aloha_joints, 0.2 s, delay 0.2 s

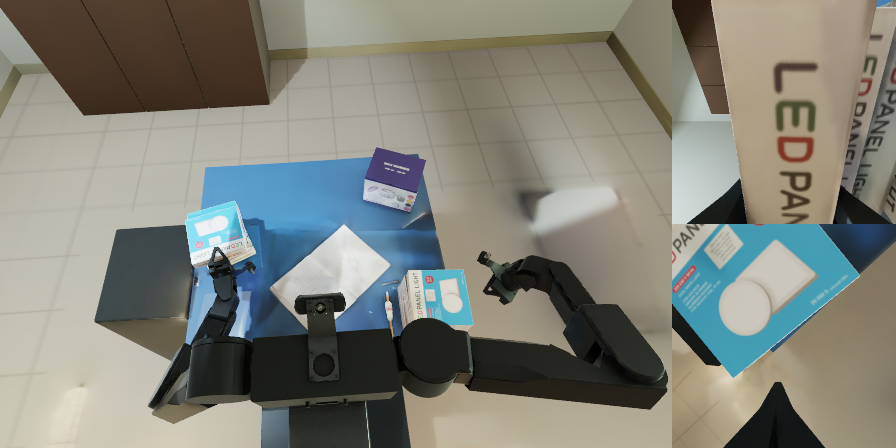R joints -81 100 105 -98 -79 49 51, 218 -469 267, 6 34 -94, 71 -68 -20, 0. L joints -1 -32 -22 87 -59 15 -33, 455 344 166, 97 26 0, 0 -1 -100, 37. Camera -139 -20 1330, 50 -3 -87, -7 -100 -1
[-0.015, -0.562, -0.386, 1.517, -1.034, 0.267, -0.569, 0.37, -1.418, 1.749, 1.826, -1.703, -1.372, 0.861, 0.882, 0.00]

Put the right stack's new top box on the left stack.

[-0.014, -0.561, -0.385, 1.517, -1.035, 0.267, -0.571, 0.56, -1.418, 1.749, 1.826, -1.703, -1.372, 0.861, 0.882, 0.50]
